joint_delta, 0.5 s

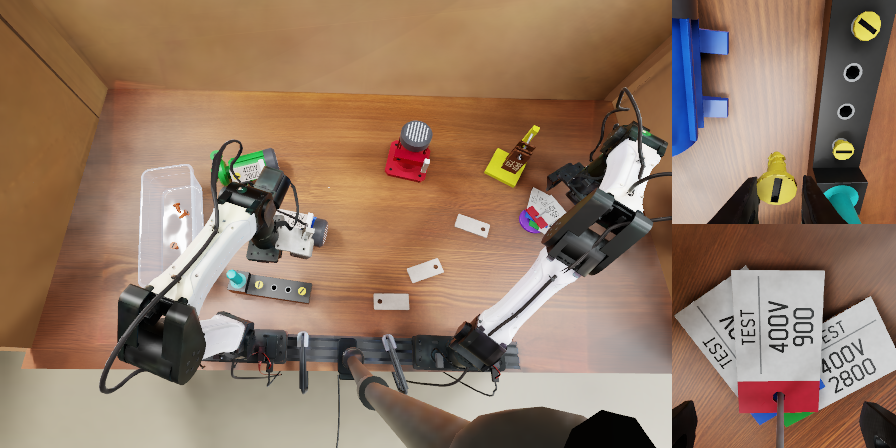R joints -36 136 122 -77 0 20, 367 -521 90, -1 2 -100, -85 -53 0, 79. L joints -18 79 56 -68 0 76, 203 185 125, -3 -1 -100, -100 6 3, 19. Camera -37 23 930, 36 2 -93, 4 -100 -1

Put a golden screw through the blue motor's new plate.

R500500500500500500501 L525585655448494266495
